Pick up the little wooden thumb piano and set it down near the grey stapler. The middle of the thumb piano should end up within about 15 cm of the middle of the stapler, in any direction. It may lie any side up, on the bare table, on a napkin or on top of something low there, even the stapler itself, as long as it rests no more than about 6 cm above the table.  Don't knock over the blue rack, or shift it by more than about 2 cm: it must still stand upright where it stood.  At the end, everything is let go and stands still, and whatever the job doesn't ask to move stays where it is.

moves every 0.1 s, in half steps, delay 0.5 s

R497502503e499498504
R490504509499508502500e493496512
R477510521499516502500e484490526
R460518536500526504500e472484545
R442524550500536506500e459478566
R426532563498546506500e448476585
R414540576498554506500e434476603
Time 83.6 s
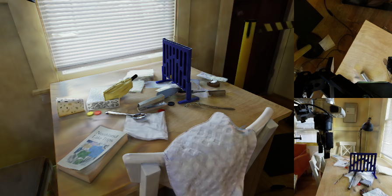C528 R642526440507600498440503420085e681443330

R406552586498562506500e420478617
R401564594496568505500e409484628
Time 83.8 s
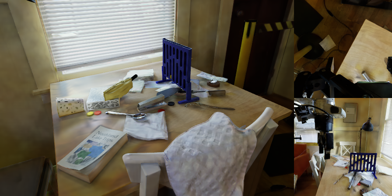C528 R641527441506600499436503423085e680443331

R397576599496574505500e400494635
R394588602495578502500e392504638
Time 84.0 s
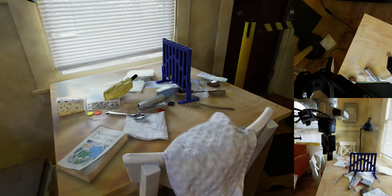C528 R638529443505600499431502428085e679442334

R391600603496582500500e385516640
R392612602496584500500e382530637
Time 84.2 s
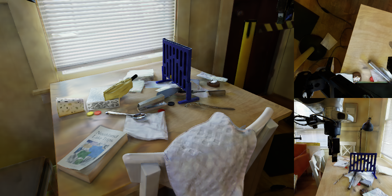C528 R632532448503600498422501438085e675440340

R395622599498584499500e380542631
R402628593498584499500e383554624
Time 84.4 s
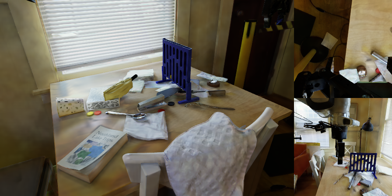C528 R625537454501600498412499452085e669439348

R410632587499582497500e383564613
R417630579500580496500e387570602
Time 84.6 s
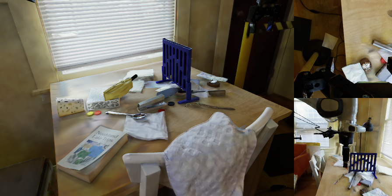C528 R618543460499600497405498470085e662439356

R425628572501574496500e395576592
R434624564501570496500e405578579
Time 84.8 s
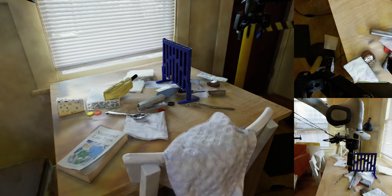C528 R610552466498600497400498490085e654440365

R444614555503564497500e414576567
R453602548503556497500e425572554
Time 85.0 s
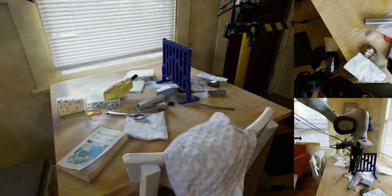C528 R603562472497600497401497511085e647444374

R462584541503546497500e438564544
R470564533503538497500e451552532
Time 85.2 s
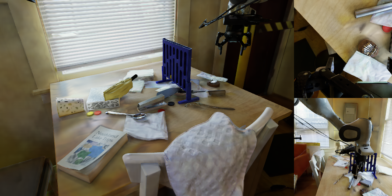C528 R598572476497600497405498530085e639448381

R476542527503526499500e466538521
R484520519502518501500e478524513
